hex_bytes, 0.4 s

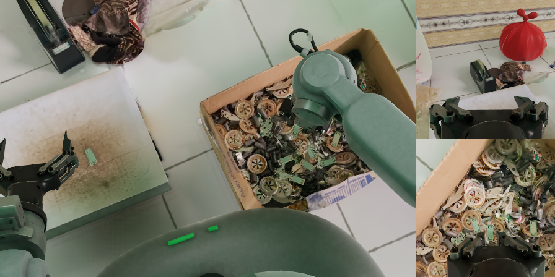R 171 1236 274, 0 100 0, 91 0 -42, 20. L -276 1034 214, -9 61 79, 99 -1 13, 97. Camera 1272, 0 98 20, 100 0 0

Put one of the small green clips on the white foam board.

80080280A8097FD806CCA800800800800800800000
